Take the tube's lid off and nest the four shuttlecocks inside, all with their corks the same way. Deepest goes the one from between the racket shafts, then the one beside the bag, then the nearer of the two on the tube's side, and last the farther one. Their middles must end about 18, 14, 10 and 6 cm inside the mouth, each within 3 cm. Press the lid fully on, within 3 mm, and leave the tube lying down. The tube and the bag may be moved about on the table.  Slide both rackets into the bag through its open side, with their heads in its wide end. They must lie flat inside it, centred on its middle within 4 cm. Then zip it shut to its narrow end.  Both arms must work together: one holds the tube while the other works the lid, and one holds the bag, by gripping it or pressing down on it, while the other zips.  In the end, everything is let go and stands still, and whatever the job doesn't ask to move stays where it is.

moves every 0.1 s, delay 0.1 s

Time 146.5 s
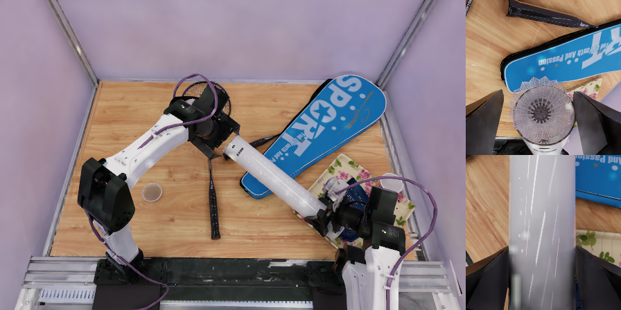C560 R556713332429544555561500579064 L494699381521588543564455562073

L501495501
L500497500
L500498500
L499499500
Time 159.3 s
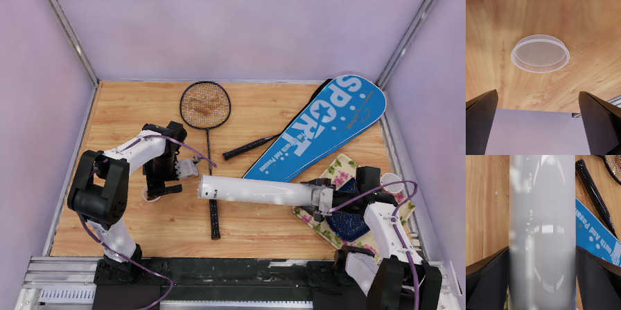C560 R550717344411536530510452587064 L433733359479598494526499403086

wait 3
L502509501
L502516500
L502519500
L502521501
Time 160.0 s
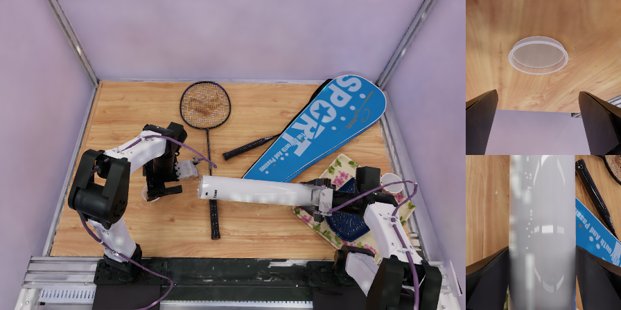C560 R550717344411535530510452587064 L433735357478597491526497403086

L503518504
L504516505503500498500
L503513505503500498500
L503513505503500498500
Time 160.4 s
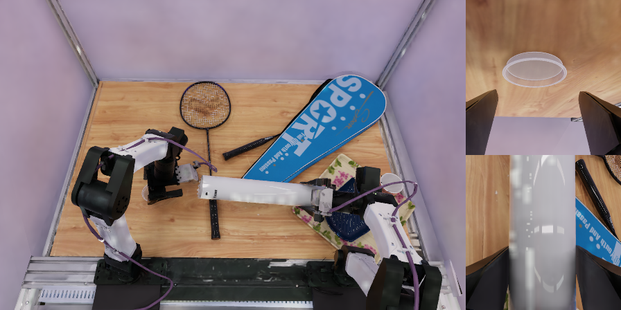C560 R550717344411535530510452587064 L433739357478597491526497403086

L503513505
L503513504
L503513503
L503510503
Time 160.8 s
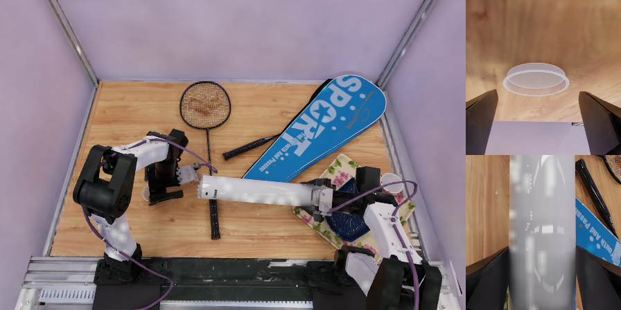C560 R550717344411535530510452587064 L433742358478597492526498403086

L502507503
L502505503
L502504503
L502504502
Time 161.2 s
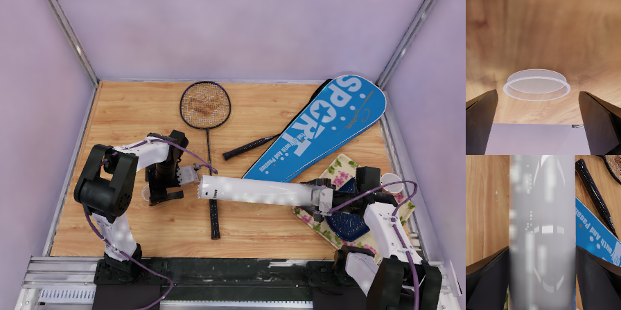C560 R550717344411535530510452587064 L433743358479597493526498403086

L502503502
L502503502
L502502501
L501501501
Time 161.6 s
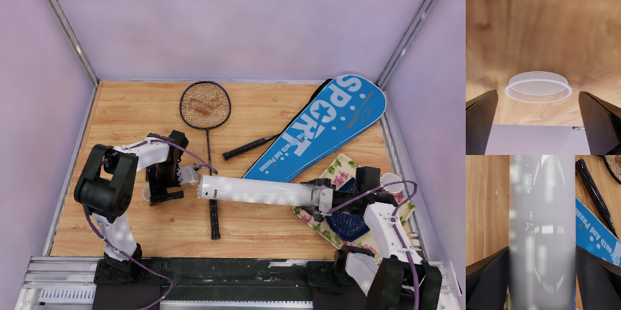C560 R550717344411535530510452587064 L433743359479598494526500403086

L501501500
hold
L500500500499500500462
L500500499499500500462
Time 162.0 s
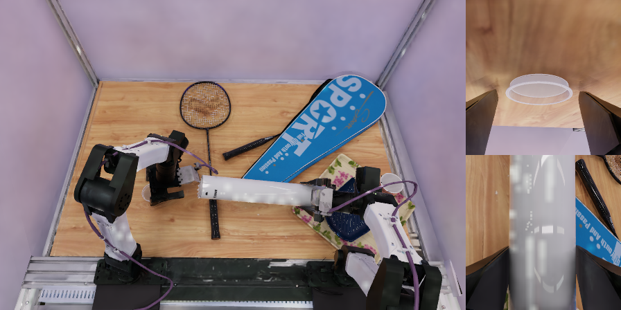C560 R550717344411535530510452587064 L433744359480598494526499403076

L500499500500500500472
L500499500500500500484
L500499500500500500484
L500499500500500500484
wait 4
L501477499500500499490
L502455499500501497490
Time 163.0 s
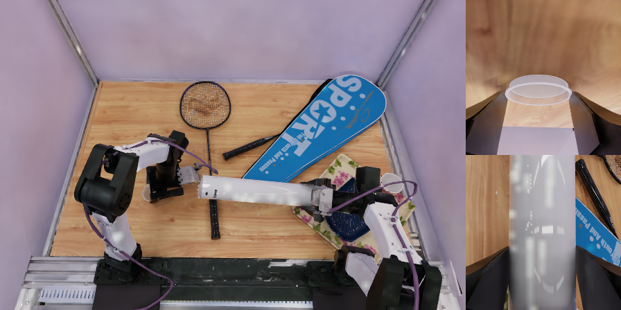C560 R550717344411535530510452587064 L433744358479598493526499403065

L505444497501502489490
L510440500504503481490
L512450495504505476490
L511462491501505475490
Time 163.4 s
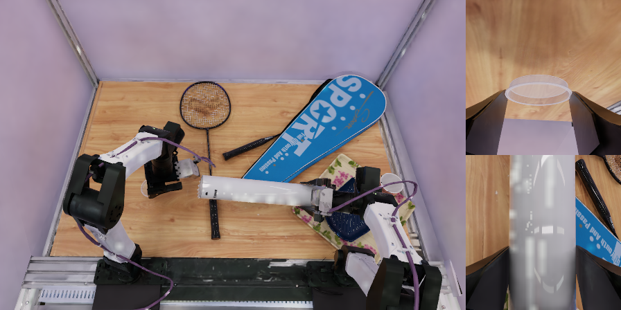C560 R550717344411536530510452587064 L435731358489599496525498403065

L513469491501506474490
L516470493502507472490
L518468496504507471490
L519466497505508470490
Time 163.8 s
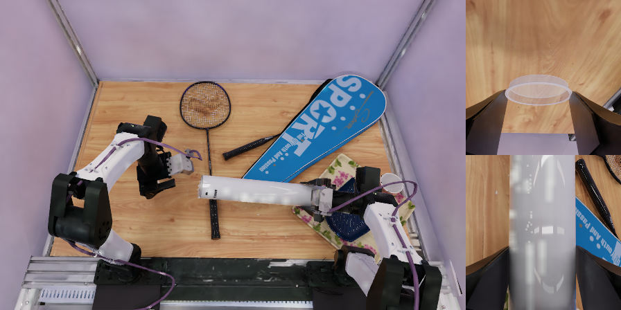C560 R550717344411536530510452587064 L437724354512599495522492403065

L522466497506508470490
L523467496506508470490
L526467495506507470490
L527465495507507469490
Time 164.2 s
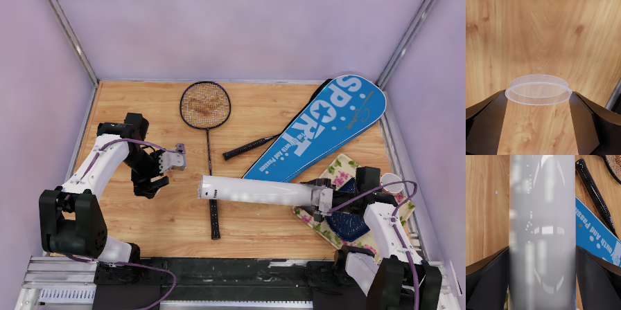C560 R550717344412536530510452587064 L441716351539592495515488402065

L529465495508507469490
L531464495509506468490
L534465494509506468490
L536466492509505468490
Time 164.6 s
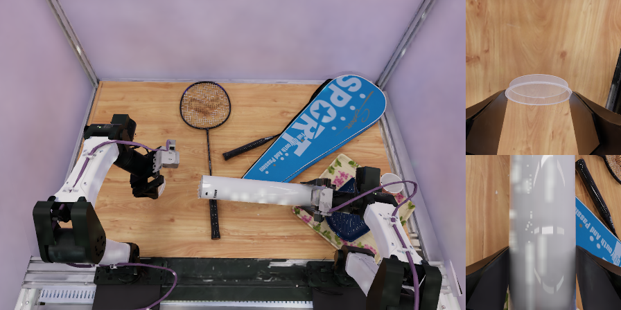C560 R550717344412536530510452587064 L448709349561579497508490401065

L538468490509505468490
L539470488508504468490
L539474488506503470490
L536477491505502473490
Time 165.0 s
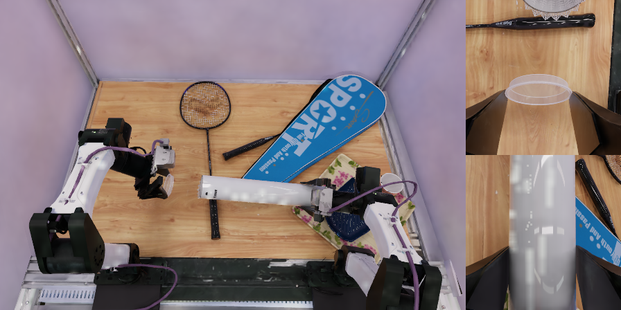C560 R550717344412536530510452587064 L457703346579562498503494400065

L533480494506502477490
L527483498505502482490
L524486500505501487490
L521489502503500490490
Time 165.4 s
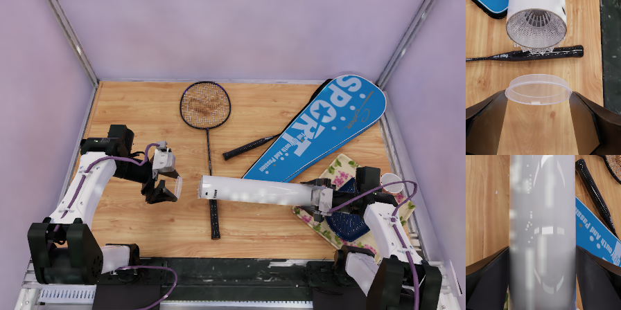C560 R550717344412536530510452587064 L463700344587550499501496400065

L519493502503500492490
L517493502502500493490
L516494503502500494490
L516494502502500494490
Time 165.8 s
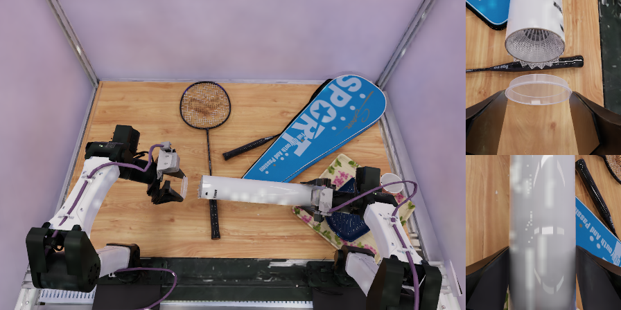C560 R550717344412536530510452587064 L467700344588548499501496400065

L516494502502500494490
L512494502503500494490
L509493503503500495490
L506493502503500495490
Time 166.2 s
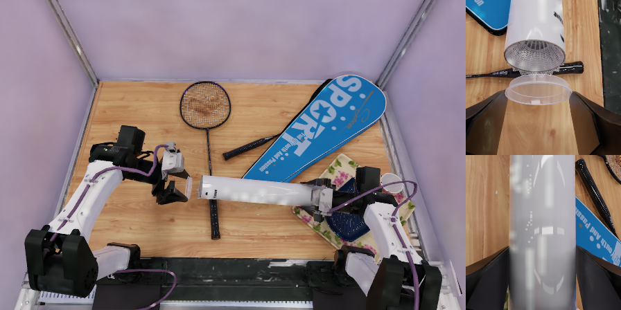C560 R550717344412536530510452587064 L469700344588547499502496400065

L506493501503501495490
L506494500502501496490
L506494500502501496490
L505494500502501496490
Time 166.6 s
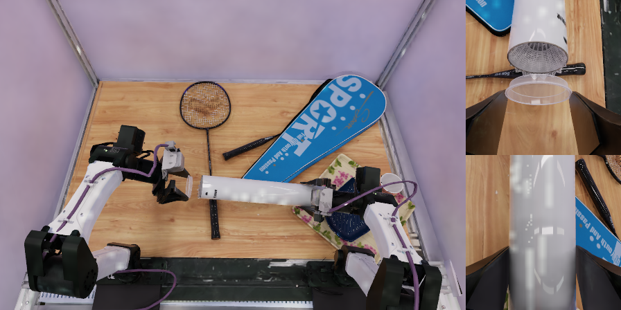C560 R550717344412536530510452587064 L470700344589546500502497400065

L504495500502501497490
L502497500
hold
hold
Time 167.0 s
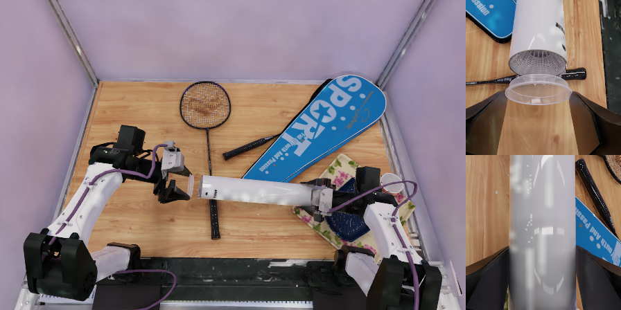C560 R550717344412536530510452587064 L471698344590544501501499400065

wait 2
L502502500
L504502500
L507502500499501500490
L507502502
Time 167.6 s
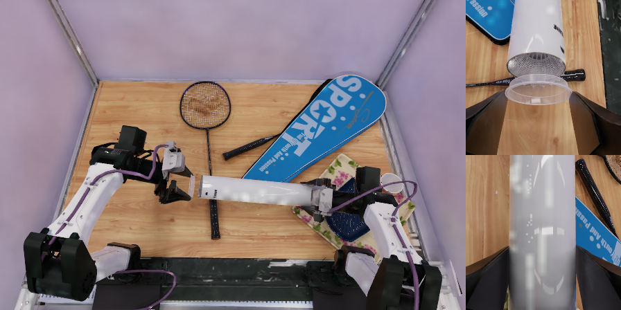C560 R550717344412536530510452587064 L472699344590543499500498400065

L504501503
L502502503
L500502503
L500502502
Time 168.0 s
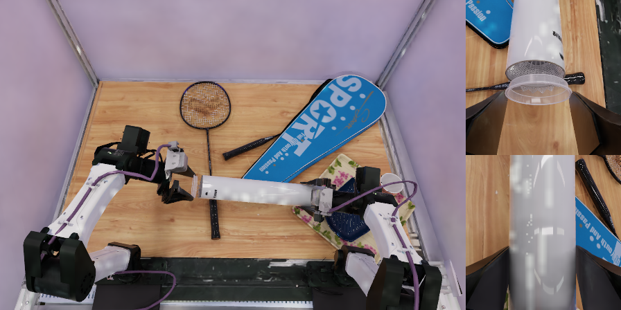C560 R550717344412536530510452587064 L473698344590543499500498400065

L499502502
L499502502
L499502501
L499502501
L499502501
L499502501
L499502501
L499502501
L499502501
L499502502
L499503502
L499503502
